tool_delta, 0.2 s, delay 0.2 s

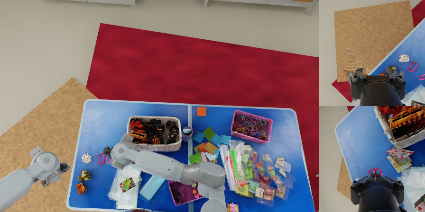R -226 1368 399, -36 90 25, 81 43 -41, 4. L -423 1267 266, -16 98 7, 74 7 67, 80. Camera 1434, 2 90 44, 100 -2 0

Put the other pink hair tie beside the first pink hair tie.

R499521534501500499496 L500500500500500500501
